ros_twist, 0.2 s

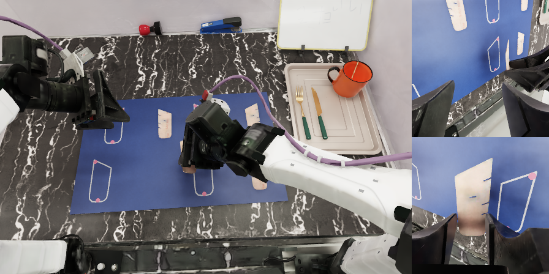R 241 46 101, 40 47 -79, 12 -88 -46, 38. L 307 216 179, 36 -61 -71, -7 -77 63, 60. Camera 2 -1 702, 44 2 -90, 2 -100 -1

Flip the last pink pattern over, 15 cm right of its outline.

right_twist: {linear: {x: -0.038, y: 0.127, z: -0.034}, angular: {x: -0.48, y: -0.05, z: 0.03}}
right_gripper: {position: 0.034}
left_twist: {linear: {x: -0.033, y: 0.079, z: 0.012}, angular: {x: 0.41, y: -0.07, z: 0.06}}
left_gripper: {position: 0.060}
